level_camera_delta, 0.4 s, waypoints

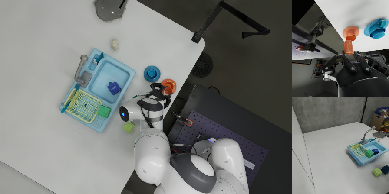R 124 1173 79, 61 72 32, -51 5 86, 41. Camera 1319, 1 100 4, 100 -1 0

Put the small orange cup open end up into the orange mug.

R509518529511499490460
